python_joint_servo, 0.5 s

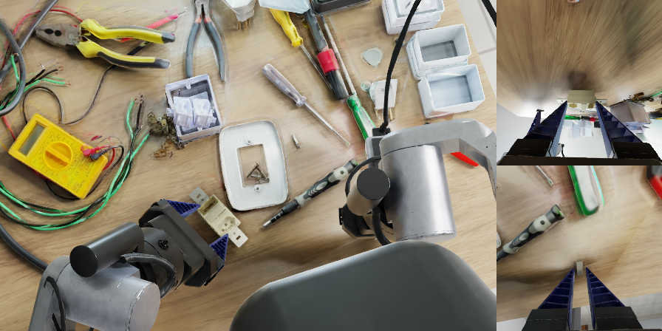R joints -44 -58 74 -124 -50 75 3, 188 -184 16, 0 0 -100, -25 -97 0, 24. L joints 0 22 -24 -120 34 73 -56, 270 46 34, 22 -45 -87, 90 43 0, 56. Camera 143 29 1119, 17 -6 -98, -32 -95 0
right.servo_j([-0.765, -1.021, 1.289, -2.162, -0.867, 1.309, 0.058])
right.gripper.move(0.024)
left.servo_j([-0.003, 0.383, -0.427, -2.087, 0.585, 1.281, -0.985])
left.gripper.move(0.056)

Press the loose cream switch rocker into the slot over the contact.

right.servo_j([-0.765, -1.020, 1.291, -2.162, -0.863, 1.309, 0.053])
right.gripper.move(0.000)
left.gripper.move(0.016)
